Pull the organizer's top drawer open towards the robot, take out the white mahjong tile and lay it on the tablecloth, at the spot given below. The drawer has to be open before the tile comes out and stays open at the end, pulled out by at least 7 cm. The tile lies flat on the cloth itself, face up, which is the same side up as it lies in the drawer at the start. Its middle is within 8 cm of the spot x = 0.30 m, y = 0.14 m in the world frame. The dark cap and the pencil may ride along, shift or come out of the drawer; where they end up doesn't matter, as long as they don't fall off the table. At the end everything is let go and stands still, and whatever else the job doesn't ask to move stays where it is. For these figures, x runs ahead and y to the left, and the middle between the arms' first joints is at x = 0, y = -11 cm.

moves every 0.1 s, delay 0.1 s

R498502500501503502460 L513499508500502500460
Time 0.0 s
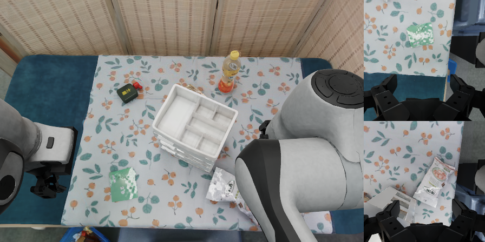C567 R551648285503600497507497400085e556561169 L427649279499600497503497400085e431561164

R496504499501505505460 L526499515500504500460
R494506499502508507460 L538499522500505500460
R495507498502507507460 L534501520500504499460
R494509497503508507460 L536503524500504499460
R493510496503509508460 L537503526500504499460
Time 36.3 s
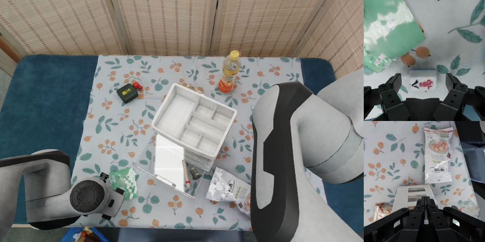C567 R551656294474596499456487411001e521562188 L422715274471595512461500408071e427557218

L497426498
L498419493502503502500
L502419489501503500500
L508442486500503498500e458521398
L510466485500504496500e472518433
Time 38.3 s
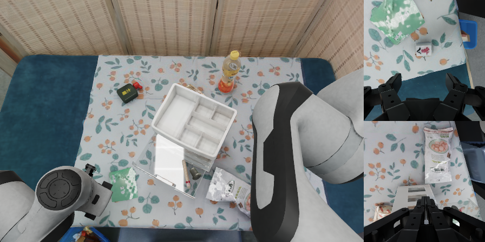C567 R551656294474596499456487411001e521562188 L422686273471595513460500408071e416559172

hold
hold
hold
hold
hold
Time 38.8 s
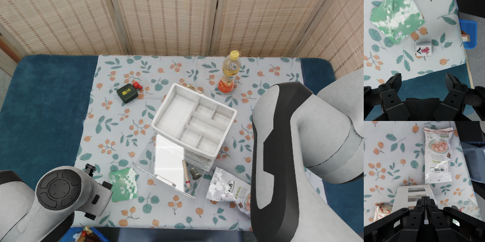C567 R551656294474596499456487411001e521562188 L422686273471595513460500408071e416559172

hold
hold
hold
hold
hold
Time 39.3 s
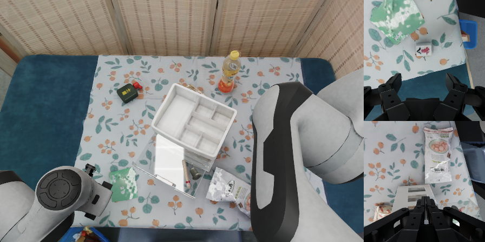C567 R551656294474596499456487411001e521562188 L422686273471595513460500408071e416559172

done
